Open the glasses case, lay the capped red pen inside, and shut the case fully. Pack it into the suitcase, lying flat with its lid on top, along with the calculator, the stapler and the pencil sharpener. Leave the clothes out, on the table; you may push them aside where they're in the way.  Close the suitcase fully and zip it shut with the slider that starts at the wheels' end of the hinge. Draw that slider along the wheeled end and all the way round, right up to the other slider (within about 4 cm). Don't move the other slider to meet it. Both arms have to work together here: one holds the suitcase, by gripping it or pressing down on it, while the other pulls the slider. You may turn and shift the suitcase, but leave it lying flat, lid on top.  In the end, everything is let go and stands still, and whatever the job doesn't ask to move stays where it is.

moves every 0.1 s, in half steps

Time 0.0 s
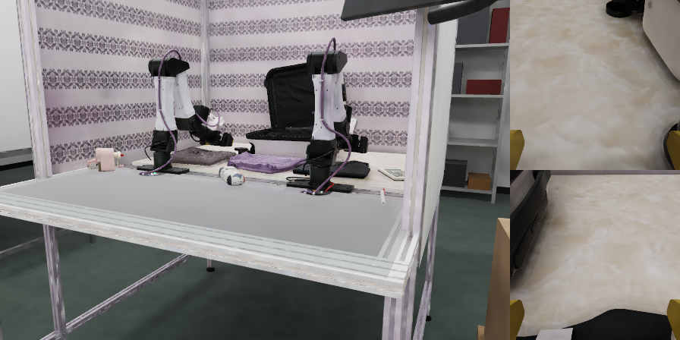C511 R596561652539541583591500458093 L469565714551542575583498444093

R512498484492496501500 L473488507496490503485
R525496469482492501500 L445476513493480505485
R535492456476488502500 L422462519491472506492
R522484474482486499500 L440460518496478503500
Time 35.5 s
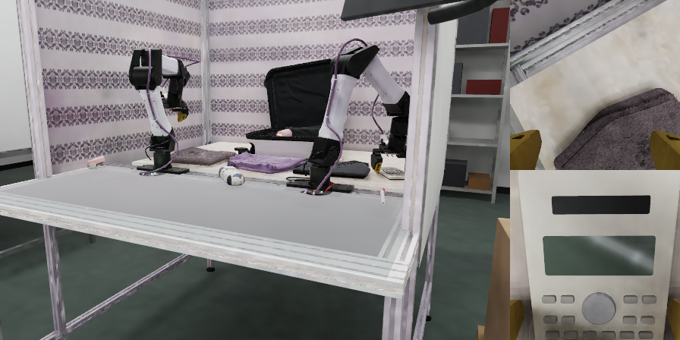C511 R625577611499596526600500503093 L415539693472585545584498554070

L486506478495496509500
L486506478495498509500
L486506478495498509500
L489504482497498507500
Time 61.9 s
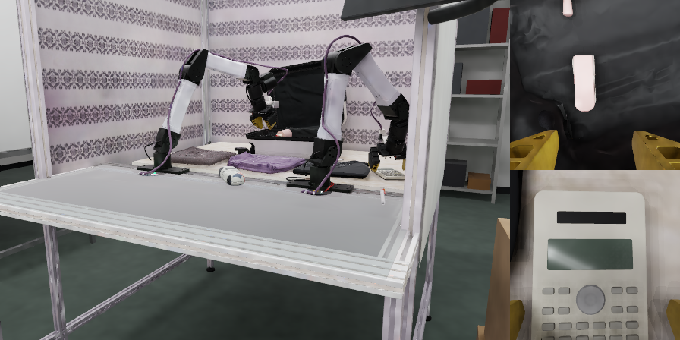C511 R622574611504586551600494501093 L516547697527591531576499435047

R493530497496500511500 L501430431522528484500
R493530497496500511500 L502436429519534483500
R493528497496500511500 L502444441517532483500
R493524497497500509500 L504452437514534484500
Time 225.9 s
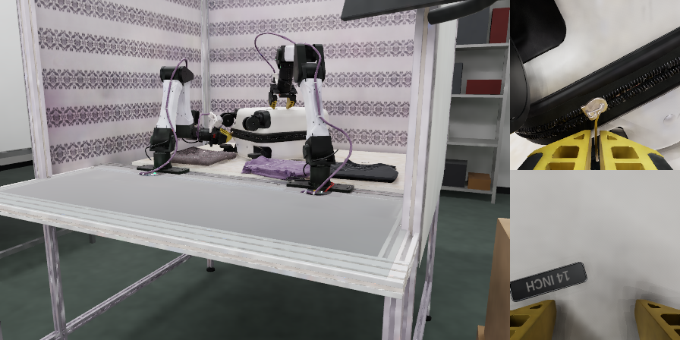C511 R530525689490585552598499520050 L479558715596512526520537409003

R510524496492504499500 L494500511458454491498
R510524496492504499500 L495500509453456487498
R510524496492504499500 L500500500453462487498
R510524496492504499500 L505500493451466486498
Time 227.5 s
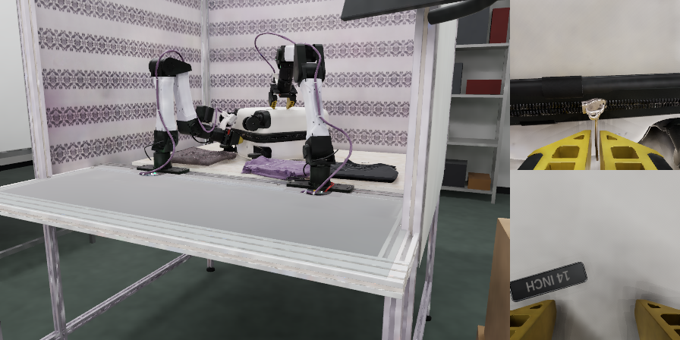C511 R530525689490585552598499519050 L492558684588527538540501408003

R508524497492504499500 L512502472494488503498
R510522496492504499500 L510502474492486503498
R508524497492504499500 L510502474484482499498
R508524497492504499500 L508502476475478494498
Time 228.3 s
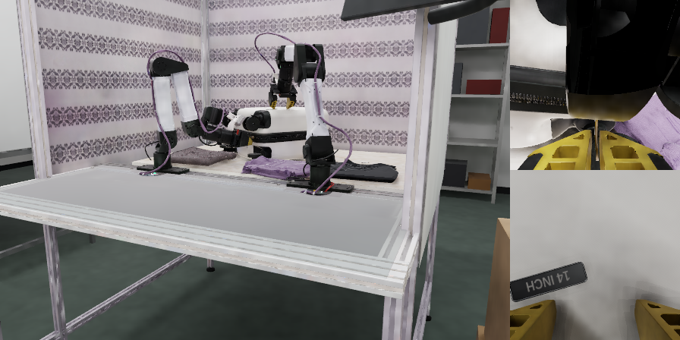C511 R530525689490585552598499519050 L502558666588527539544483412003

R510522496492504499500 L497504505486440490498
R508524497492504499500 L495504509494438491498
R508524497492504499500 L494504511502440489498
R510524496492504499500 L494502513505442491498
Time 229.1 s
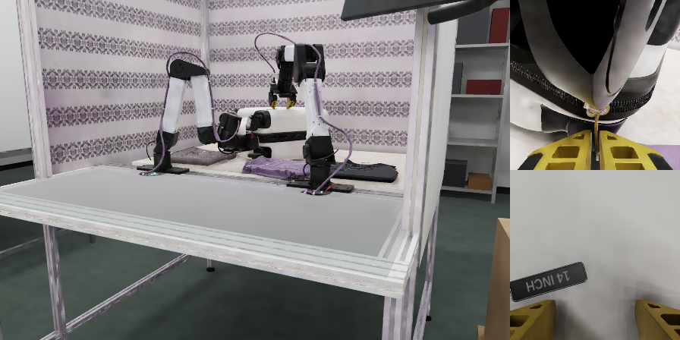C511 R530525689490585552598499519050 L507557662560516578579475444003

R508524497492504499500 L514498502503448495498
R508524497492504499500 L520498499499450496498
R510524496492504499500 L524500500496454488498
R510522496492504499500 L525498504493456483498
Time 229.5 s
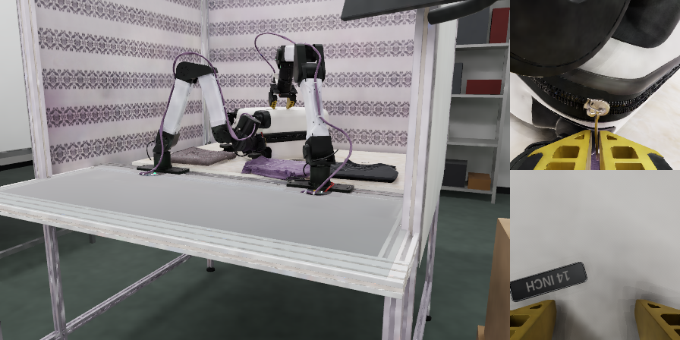C511 R530525689490585552598499519050 L512557661539513591588467467003

R508524497492504499500 L534500509490464477498
R508524497492504499500 L540498512490470473498
R510524496492504499500 L539500518491478481498
R508522497492504499500 L540500522492484489498
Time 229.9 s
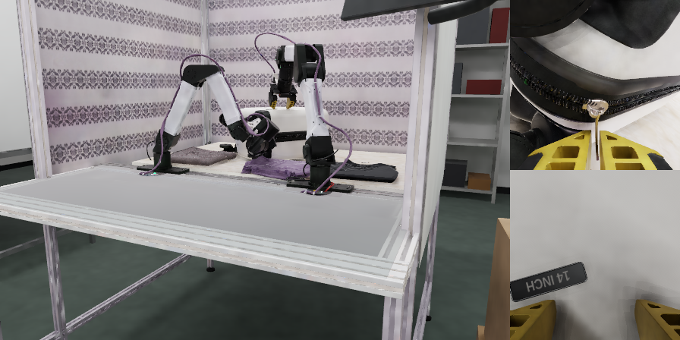C511 R530525689490585552598499519050 L518557661527510596587454481003

R508524497492504499500 L538500524493490495498
R508524497492504499500 L530500521494494499498
R510524496492504499500 L528500522494496501498
R510524496492504499500 L530500523492498503498
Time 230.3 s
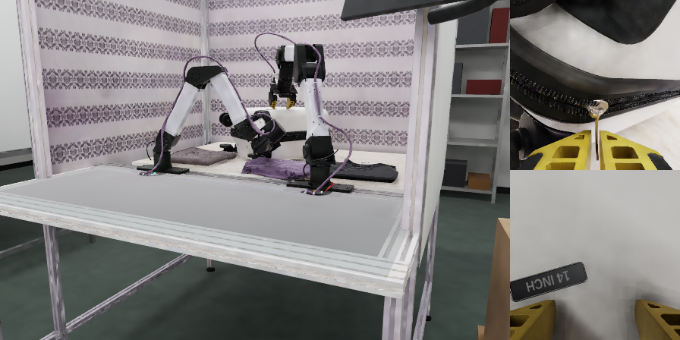C511 R530525689490585552598499519050 L521557662523509597586452484003

R508524497492504499500 L534500525492500503498
R508524497492504499500 L535500527492500501498
R508524497492504499500 L537500526492502503498
R508524497492504499500 L539502528492502503498
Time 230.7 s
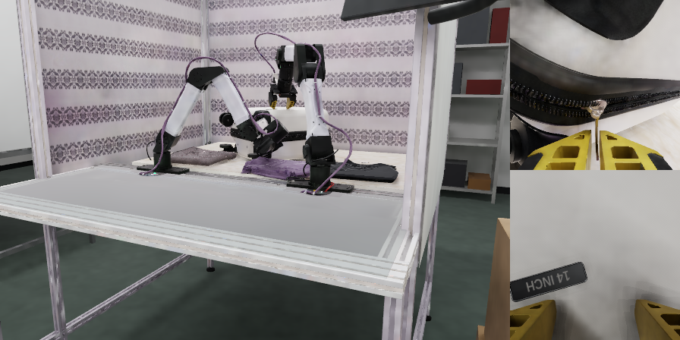C511 R530525689490585552598499519050 L523557663522509597587452485003

R508524497492504499500 L537502526492502503498
R508524497492504499500 L532502523492502501498
R510524496492504499500 L528502522492502501498
R510522496492504499500 L526502520492502501498
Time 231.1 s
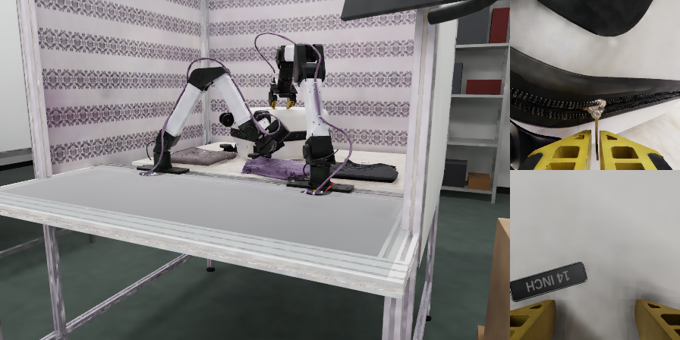C511 R530525689490585552598499519050 L524557663522509597587453485003

R508524497492504499500 L526502520492504501498
R508524497492504499500 L524502520492504501498
R510524496492504499500 L524502520492504501498
R510524496492504499500 L523502518490504502498
R508524497492504499500 L523502518490504502498
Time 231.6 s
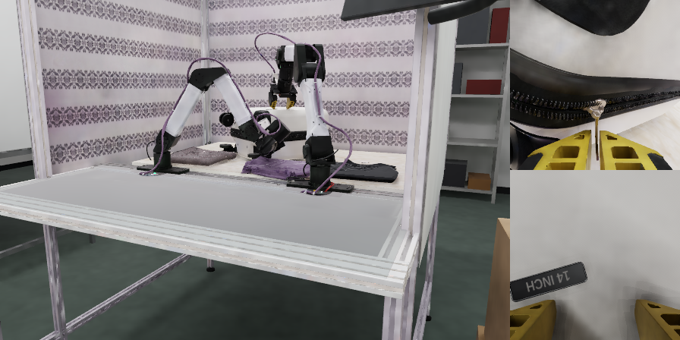C511 R530525689490585552598499519050 L524557664521509597587453485003

R508524497492504499500 L523502518490504502498
R510524496492504499500 L523502518490504500498
R508524497492504499500 L523502518490504500498
R508524497492504499500 L523502518490502502498
R508524497492504499500 L523502518490504502498
R508522497492504499500 L523500518490504500498
R510522496492504499500 L523500518492504499498
R510524496492504499500 L521502519492504501498
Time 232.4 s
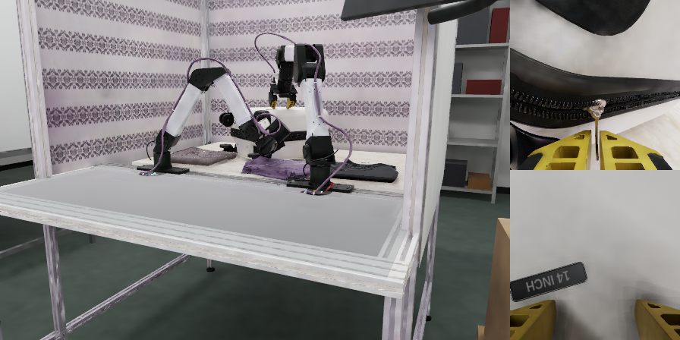C511 R530525689490585552598499519050 L524557664521509597587453485003

R510522496492504499480 L517502515492502501514
R509520494492504499480 L512502510494502501514
R509514492494504499489 L505500505498502500511
R511508490494504499500 L488484514506492497500
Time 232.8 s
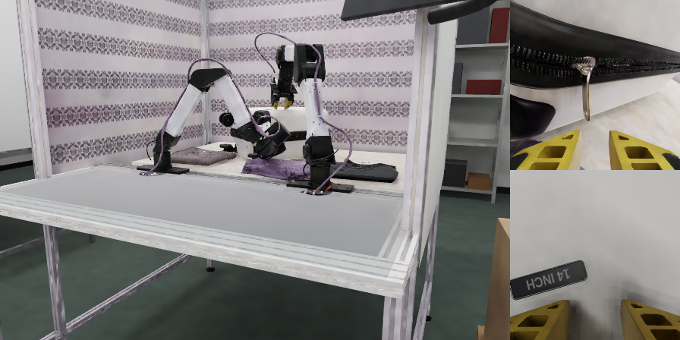C511 R530525689490585552598499520031 L527561659529514595587454480016

R511490480494504499500 L477474508508486497500
R514474471494504499500 L475468494507482495500
R517456457 L462458478508488499500
R520438448498502500500 L447448472509494505500
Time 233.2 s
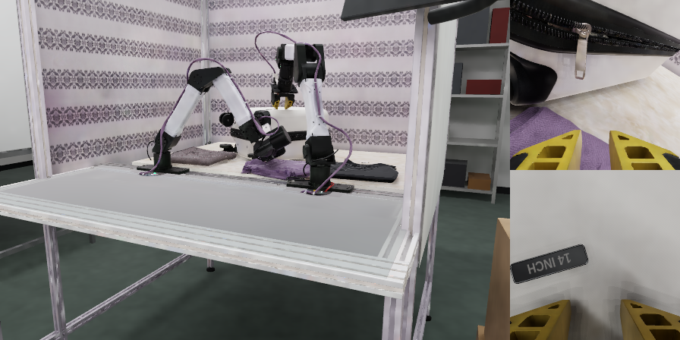C511 R531525685491588547598500520031 L526563650533517593586454478016

R519432456 L438448492511494508500
R521416446512500502500 L440432516511496508500
R525400441523500504500 L445418533508502509500
R528382439534498507500 L452412538506506509500
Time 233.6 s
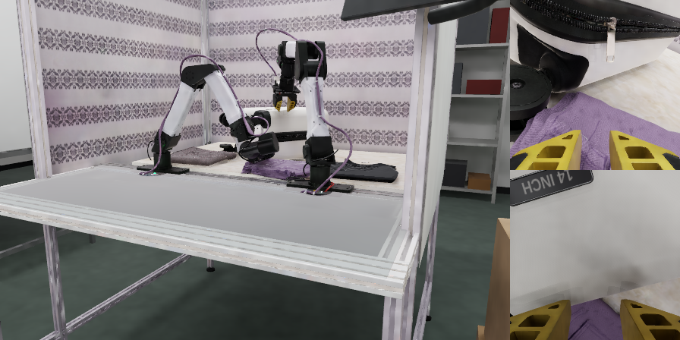C511 R533526672491594534598502521031 L515563645537521590589466471016

R528362451550496508500 L470408529501512506500
R527360457558494509500 L483410521500514502500
R528370459558494509500 L481418519499514504500
R523384494556498507500 L490428524502506500500
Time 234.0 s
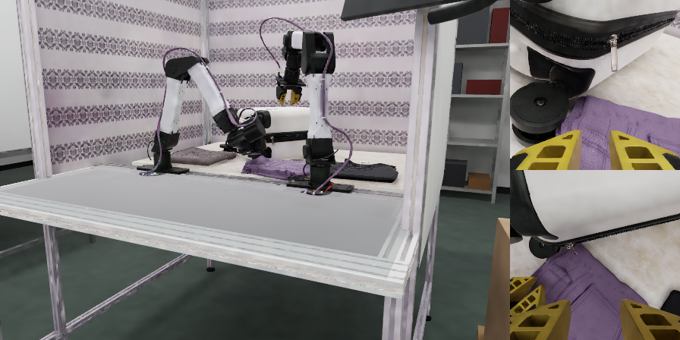C511 R535518656487592537597503525031 L510558644546527584588472461016

R522392500558498507500 L488430524502506502500
R523402492558498507500 L482432525501508504500
R528404471560496506500 L472428525499512506500
R523394494562498508500 L480428528500506500500
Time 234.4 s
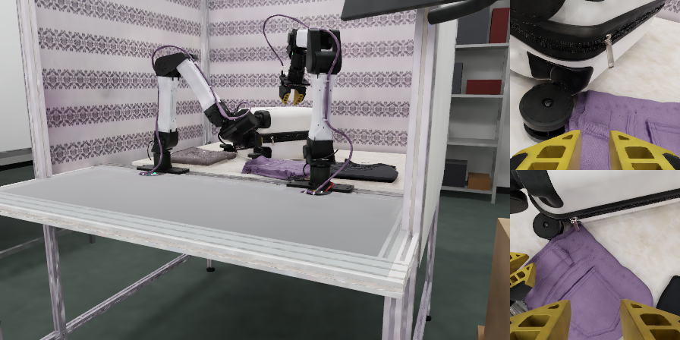C511 R537518645485591539596504528031 L507555643553533578585476452016

R519396495566498507500 L480432526502506502500
R517410491564498506500 L474440527503508508500
R520424474562496506500 L464440526502512512500
R518412497562498506500 L471440531503506508500
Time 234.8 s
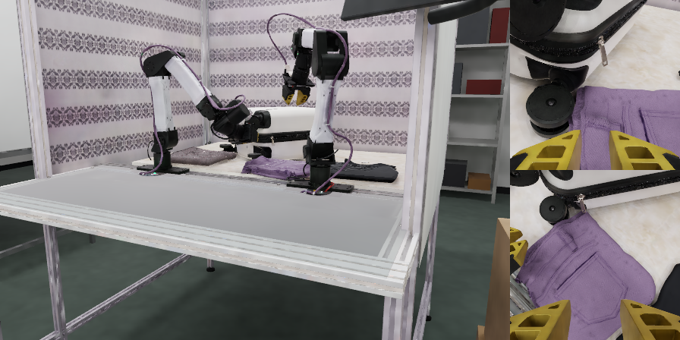C511 R539518633482588544595504531031 L504551641560539570580478444016

R516416499566498505500 L471442533504506510500
R513430496566496505500 L467448536505510515500
R515446479563496504500 L460446539503512518500
R514428498563498504500 L468448542504506512500
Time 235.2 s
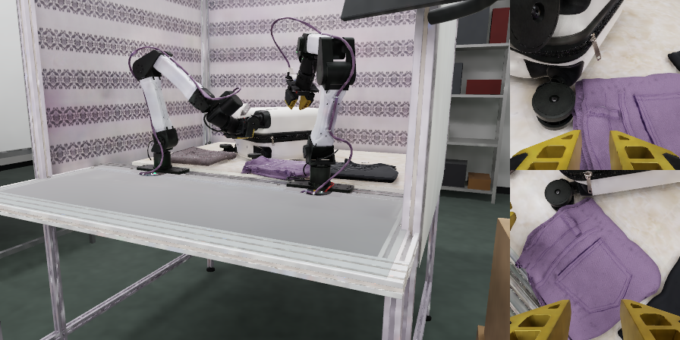C511 R540522623479585549594503535031 L501547639565545561574482435016

R509430507565498503500 L469450546506506511500
R509446505565496503500 L468452554507506515500
R511464490565496503500 L463444557505508517500
R509442507563498504500 L470446554504504510500
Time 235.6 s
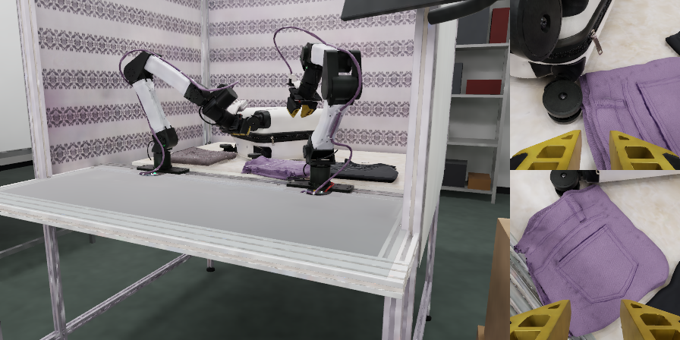C511 R541528615477582553593501538031 L498545640566551555569488429016

R506420534560500504500 L471436557502510514500
R505406554556502505500 L472424565503516518500
R505412556551504504500 L474408573501520520500
R505414556551504502500 L479402566503522516500
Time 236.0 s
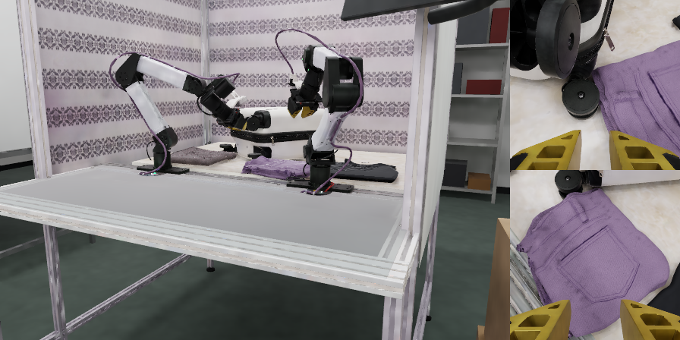C511 R541527612475578557592500539031 L494541646563562546562494422016

R505414554551504502500 L479416556503524516500
R505416552549504502500 L479438544506516509500
R506426548543504501500 L478440540505512505500
R505434542537504502500 L481436542506510501500
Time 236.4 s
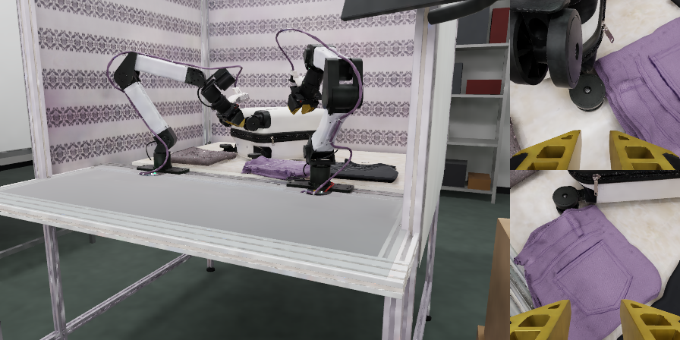C511 R541524615475572564592497539031 L492539648560571536552499415016

R502444536531502501500 L484424549506504497500
R501454528524502500500 L488422549507502493500
R500472522516502499500 L487428547507502495500
R501484516510500500500 L485432547507502495500
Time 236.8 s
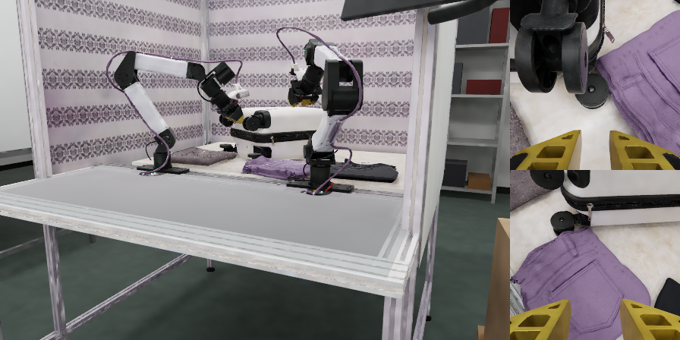C511 R541518618475565572592494538031 L491535651559574531547499412016

R502490510 L486434549509500494500
R499496504 L487438545509498494500
L490444540509496492500
L490446540511492490500
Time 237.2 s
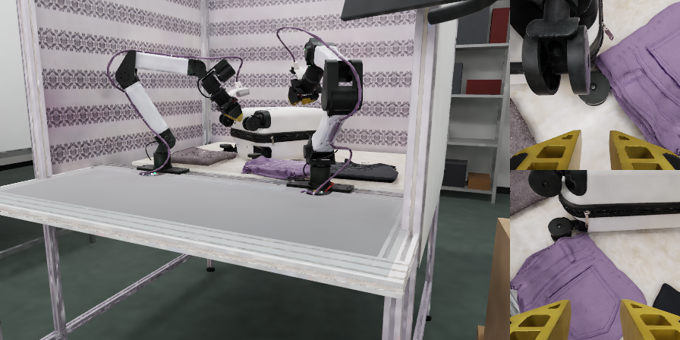C511 R542517619476563574593493537031 L490534651558576527543500410016

L490446540510490488500
L493444542510488486500
L493444544510488486500
L494448537510488486500
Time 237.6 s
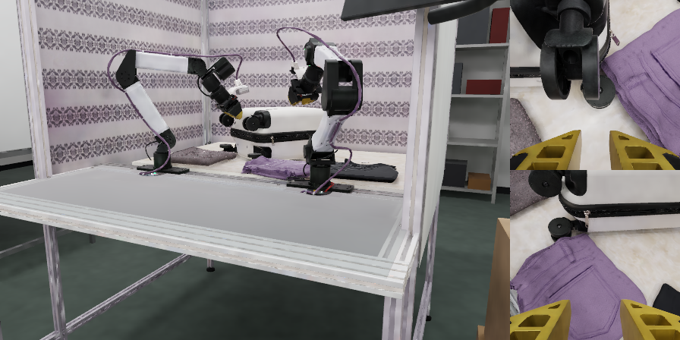C511 R542517619476563574593493537031 L490531654559575530545500411016

L494464523508492489500
L494478511505496493500
L495488509504496497500
L499496508
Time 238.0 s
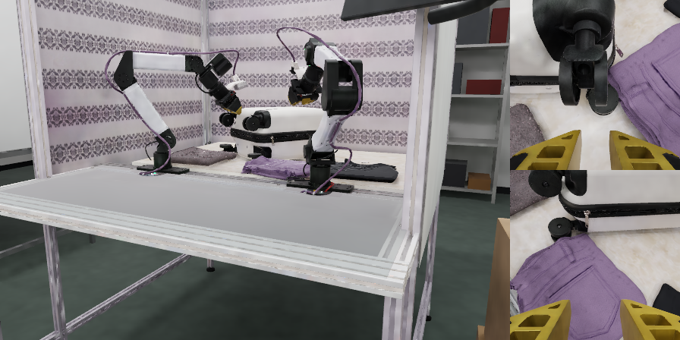C511 R542517619476563574593493537031 L490527656562572532546500411016

L499500506
L499502504
L499502504
hold
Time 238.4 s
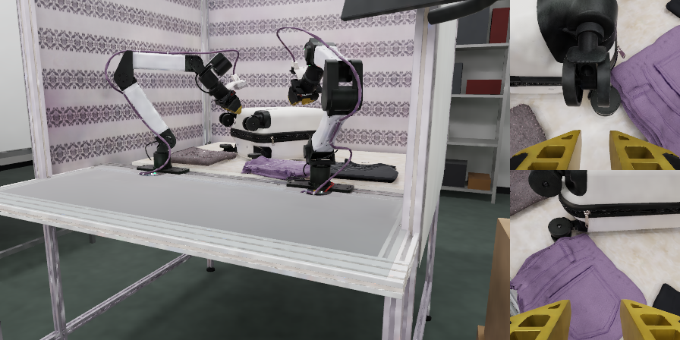C511 R542517619476563574593493537031 L489527656561572533546501411016

hold
hold
hold
L505508505500500500540
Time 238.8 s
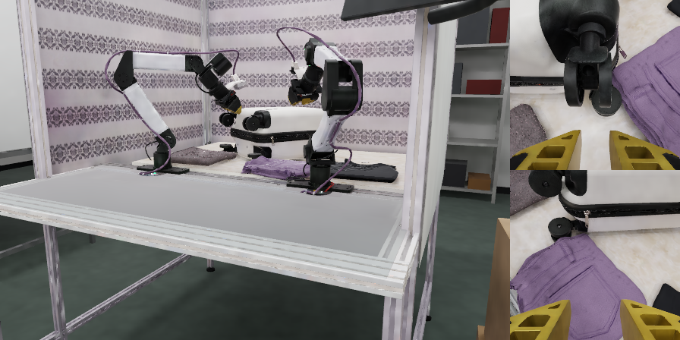C511 R542517619476563574593493537031 L489527656561572533547501412026

L510514513500500500540
L517522517498500500538
L526530520498502500519
L537538518498504498510
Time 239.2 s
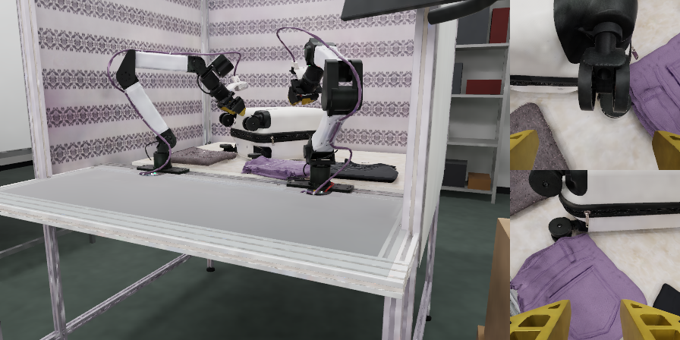C511 R541517619475563574592493537031 L490529660558573536550503413074

L545544515499508496500
L548548510497508494500
L548544506497510494500
L547536504497508492500
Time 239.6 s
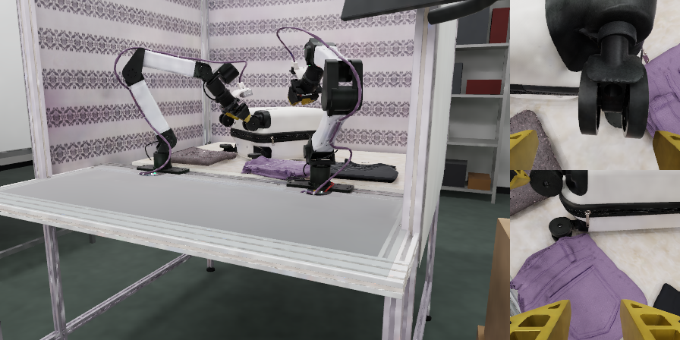C511 R541517619475563573592493537031 L493535663557574537550504414074

L538524500497508492500
L532524497497508492500
L528524497497508492500
L528528497497508494500
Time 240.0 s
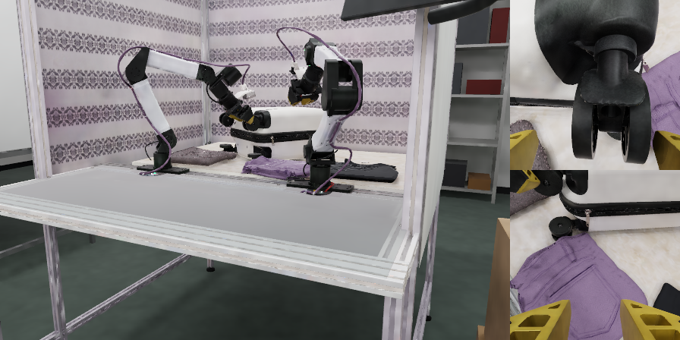C511 R541517619475563573592493537031 L497537665558573537550504414074

L526530498495508495500
L526530496495508495500
L526528496495508495500
L523526494495508497500
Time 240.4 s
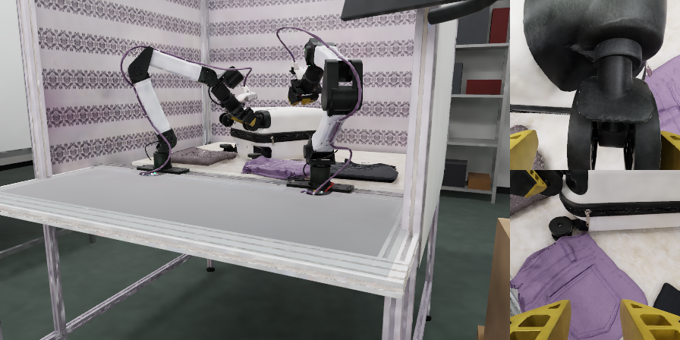C511 R541517619475563573592493537031 L499539666558572537550504414074

L521522492495508497500
L515518491495508497500
L514516490495508497500
L513516490495508497500
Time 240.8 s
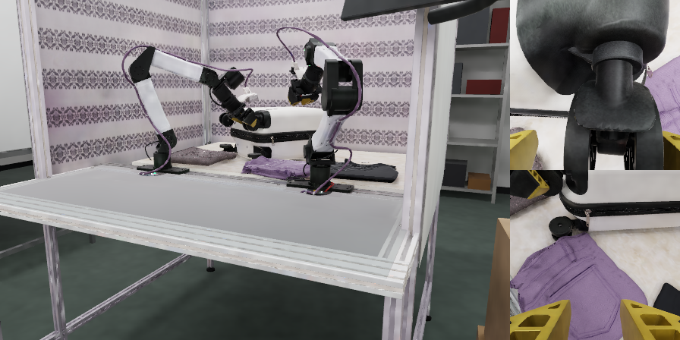C511 R541517619475563573592493537031 L499540666559572536550503413074

L513516490495508497500
L511514492495506497500
L507510495
L506504497
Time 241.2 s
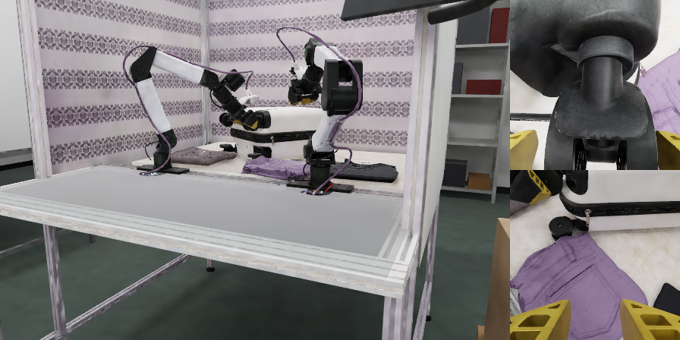C511 R541517619475563573592493537031 L501541665560572533547501412074

hold
hold
hold
hold
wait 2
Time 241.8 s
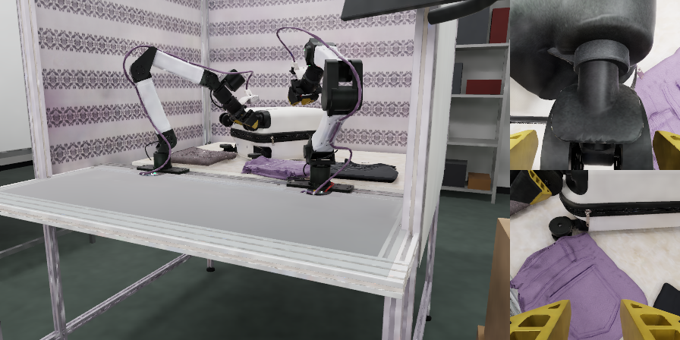C511 R541517619475563573592493537031 L501541665561572533547500412074

L498502500500500502460
L498502500500500502460
L498502500500500502460
L496500501502500502460
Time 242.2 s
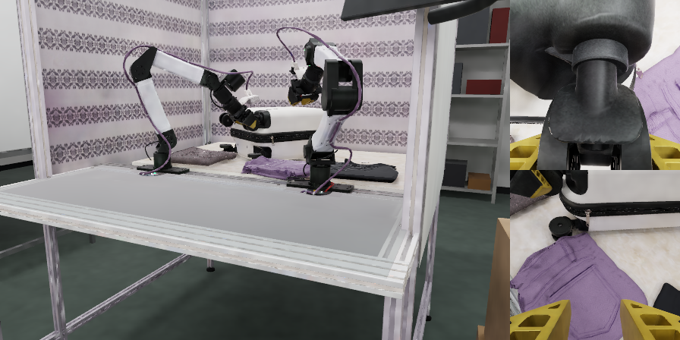C511 R541517619475563573592493537031 L501541665561572533547500412043

L496500501502498502460
L496500501502500502460
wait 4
R491502520500504500500 L496500499
R484504541500506502500 L492502499500502500490
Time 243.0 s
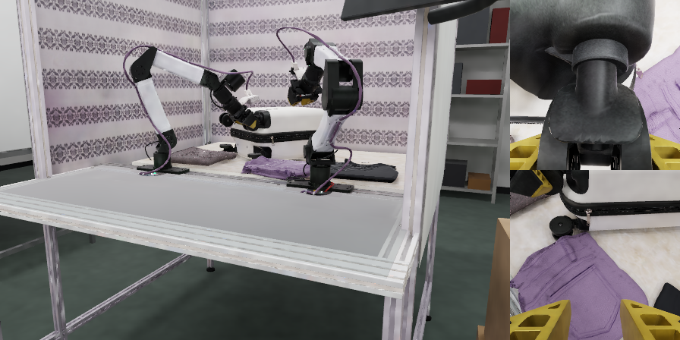C511 R540518619474564572592493539031 L501541665561572533547500412043

R478504560500510502500 L484502499500504502490
R479500572507516505500 L477502496499508504490
R476494575511518506500 L467502495499512506490
R474490573515520508500 L455502495497514509490
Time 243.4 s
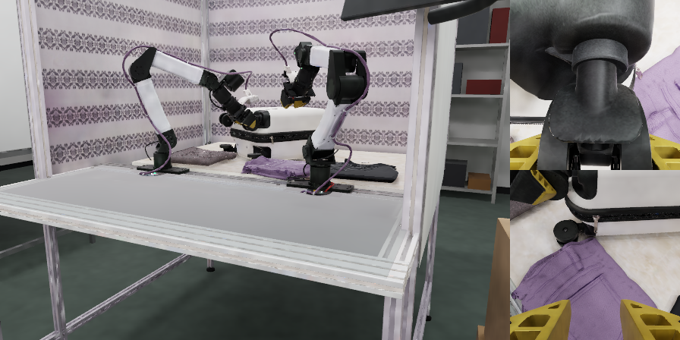C511 R535520627473567570592496539031 L501541665562571532546499411043

R469494570515522508500 L442502493498518511490
R467498568513522508500 L434504491498522512490
R466502564513522508500 L429504487496524513490
R464506563514522510500 L428504483496524515490
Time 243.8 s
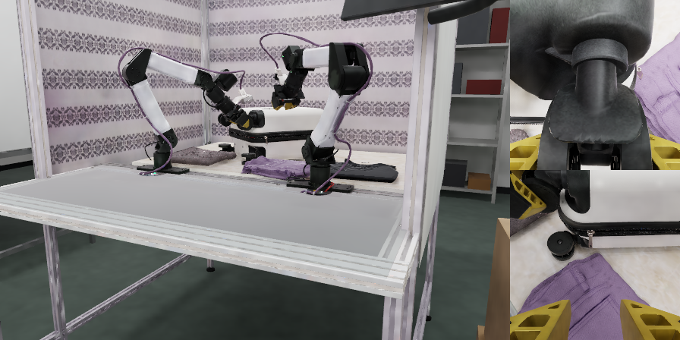C511 R527522636475566571593497536031 L494541667564572528539501408043

R460504555516522512500 L428504481494524515490
R456506552516522512500 L429504477492524513490
R455512546514522512500 L427504478492524513490
R455516544514524512500 L429504475492524511490
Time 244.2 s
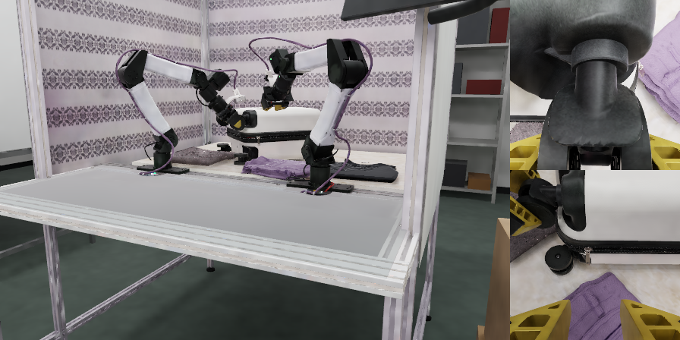C511 R517523642475562575594499533031 L487541668563574523531503405043

R454516538514524512500 L429502475492524511490
R453516536514524514500 L431502473490526512490
R452516530514522514500 L431502473490526512490
R452518526513522516500 L431502473490526512490
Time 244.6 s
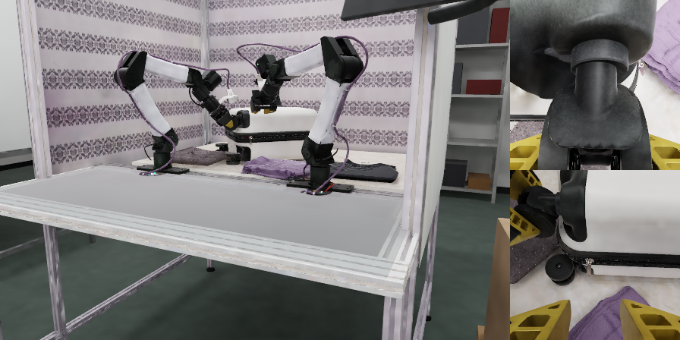C511 R507526645475558577596502529031 L480541670564575517523503403043

R451520520513522516500 L429500473490526514490
R450520516513522516500 L429500473490526516490
R451520512513522518500 L429500473490524516490
R453520508513522518500 L429500473488524516490
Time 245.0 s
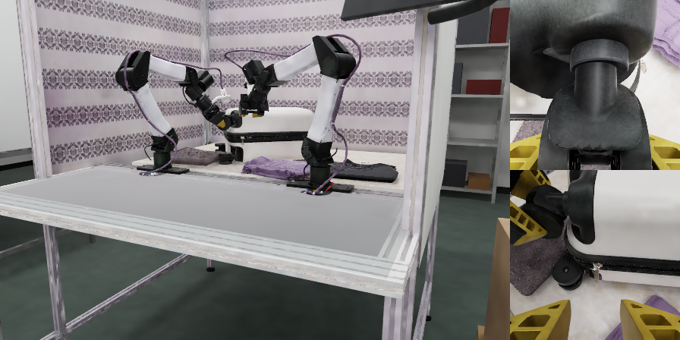C511 R496529646474554580596507527031 L472541672563576513513505401043

R454522504513522518500 L431500473486524516490
R454522502513520518500 L433500475485524517490
R455524497513520520500 L433500477486524516490
R456524493513520520500 L434500479486524516490
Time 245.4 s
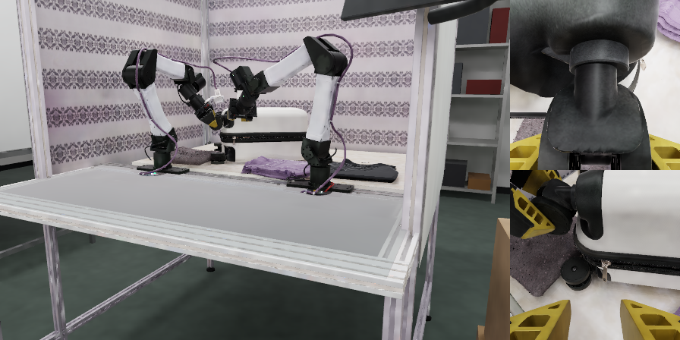C511 R486533645473550582596512525031 L465541673562578506504504400043

R458526489513520520500 L436498480488524516490
R459526486514520522500 L436498480488524516490
R464530488511520520500 L435498484490524516490
R464532490511520520500 L435498486492524515490
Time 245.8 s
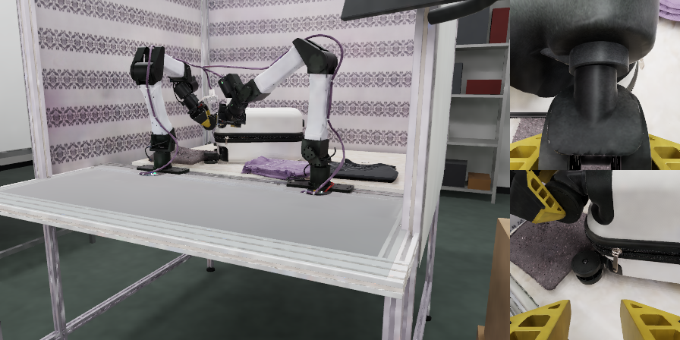C511 R477536642471545584596518523031 L459541675561579500496502400043

R465538498509520519500 L436498490493524517490
R468542505509518517500 L434496493495522517490
R476542514508516513500 L442496491495520519490
R481532519508516513500 L450496490497518519490
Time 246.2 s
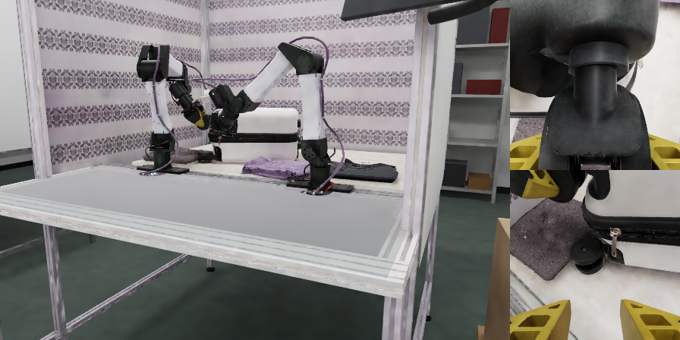C511 R469545642472544585595522520031 L452541677560580493487501401043

R485520521510514511500 L456496489497514519490
R490504516510512511500 L461496486497512519490
R490496516510512511500 L465496485497510517490
R490494516508512511500 L469496483497508517490
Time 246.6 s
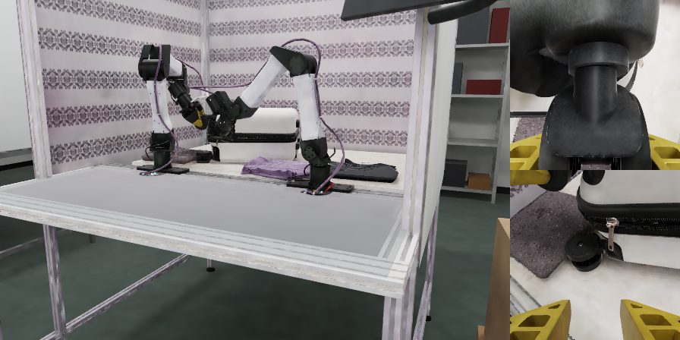C511 R467549643472543586595523520031 L451541678559580492485501401043

R490498516508510509500 L471496483497508517490
R494504515507510507500 L471496483497508517490
R496504515507510507500 L471496483497508517490
R494504515507510507500 L471496483497508517490
